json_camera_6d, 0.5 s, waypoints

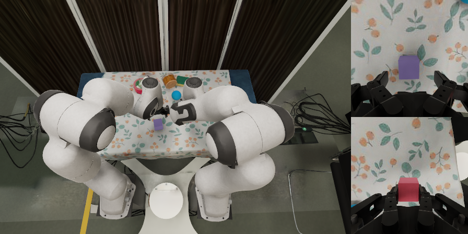R 74 3 1158, -1 46 89, -27 86 -44, 32. L -101 4 1172, 2 46 89, 98 -17 7, 85. Camera 1144, 1 -46 -89
{"right": {"position": [0.074, 0.003, 1.158], "rotation": [0.963, 0.244, -0.114, -0.269, 0.856, -0.442], "gripper": 0.032}, "left": {"position": [-0.101, 0.004, 1.172], "rotation": [-0.181, -0.872, 0.455, 0.983, -0.170, 0.066], "gripper": 0.085}}

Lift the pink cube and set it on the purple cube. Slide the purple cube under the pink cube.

{"right": {"position": [-0.052, -0.006, 1.137], "rotation": [0.999, -0.043, 0.033, 0.054, 0.888, -0.457], "gripper": 0.000}, "left": {"position": [-0.234, -0.006, 1.163], "rotation": [-0.193, -0.871, 0.453, 0.981, -0.168, 0.096], "gripper": 0.085}}
